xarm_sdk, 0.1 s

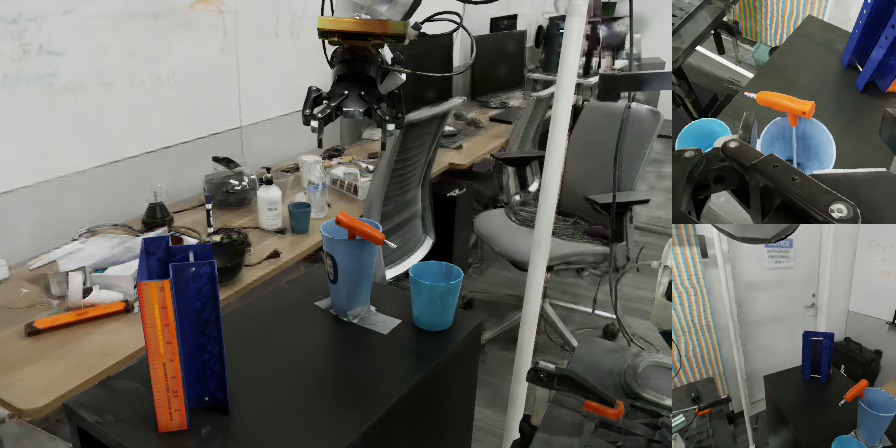R 547 -178 251, -40 71 -59, 86 51 3, 88. Camera 81 565 475, 51 -78 -36, -83 -55 0
arm.set_servo_cartesian([546.9, -177.6, 251.2, 177.5, -54.1, 122.7])
arm.set_gripper_position(844)

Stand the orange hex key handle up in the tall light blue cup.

arm.set_servo_cartesian([543.8, -176.4, 257.0, 178.0, -55.6, 121.5])
arm.set_gripper_position(846)
